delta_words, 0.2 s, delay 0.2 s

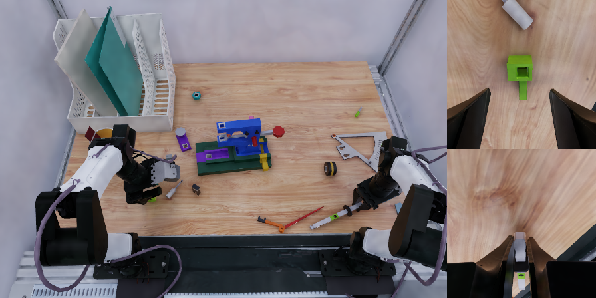R 393 895 364, 8 100 4, 40 0 -92, 12. L -239 867 399, 33 94 6, 15 1 -99, 60. Camera 920, -1 85 53, 100 1 0

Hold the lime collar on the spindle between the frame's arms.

R right 0 tipaway 0 close 12 L right 5 down 11 away 6 tipnear 1 ccw 3 tipleft 3 close 1
